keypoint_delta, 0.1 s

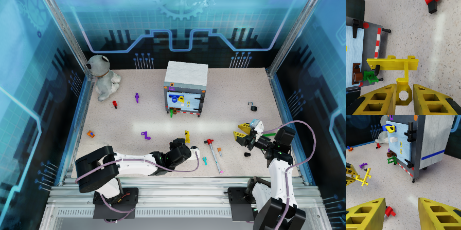R 275 799 394, -75 21 63, 65 1 76, 33. L 34 897 378, 34 56 75, 11 77 -63, 17. Camera 984, -1 86 51, 100 1 0

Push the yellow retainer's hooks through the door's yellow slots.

R500498499497500498503499504 L526493509450450551451471522
